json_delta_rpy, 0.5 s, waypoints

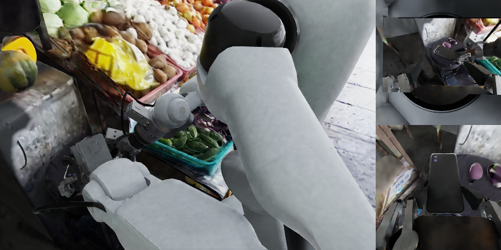R 392 245 -6, 49 54 -68, 69 -72 -8, 78. L 293 339 137, 76 -21 -61, -27 -96 -1, 98. Camera -181 541 687, 48 -58 -66, -77 -63 0

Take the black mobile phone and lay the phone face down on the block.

{"right": {"position": {"x": 14.3, "y": 13.9, "z": -51.6}, "rotation": {"roll": -4.4, "pitch": -1.4, "yaw": 0.5}, "grip": 0.62}, "left": {"position": {"x": 1.0, "y": 0.3, "z": 1.0}}}
